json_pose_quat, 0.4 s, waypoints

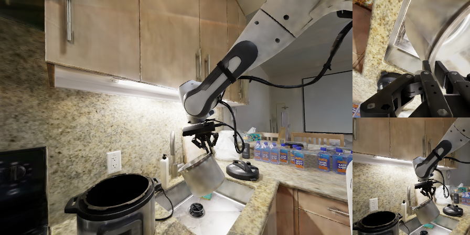R 424 -212 425, -8 -41 -91, 91 35 -24, 10. Camera 110 327 588, 71 -71 1, -71 -71 -2
{"arm": {"position": [0.424, -0.212, 0.425], "rotation": [0.080, 0.535, 0.817, -0.201], "gripper": 0.010}}

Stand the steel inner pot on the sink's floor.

{"arm": {"position": [0.446, -0.238, 0.267], "rotation": [0.094, 0.563, 0.798, -0.192], "gripper": 0.000}}
